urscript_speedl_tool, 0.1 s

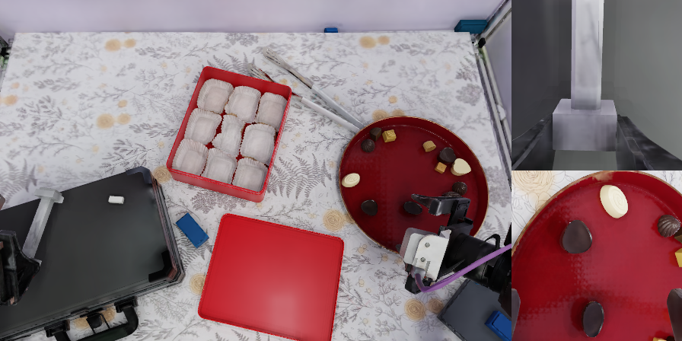R 259 621 133, -64 57 52, 20 -53 83, 88. L -347 585 65, 9 80 59, 99 -3 -11, 31. Camera 755, 1 94 34, 100 -1 0

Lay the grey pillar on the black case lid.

speedl(in_tool([0.000, 0.000, 0.000, 0.00, 0.00, 0.00]), a=5) # right
rq_move(0) # right
speedl(in_tool([-0.037, -0.004, 0.018, 0.02, -0.04, -0.03]), a=5) # left
rq_move(194) # left
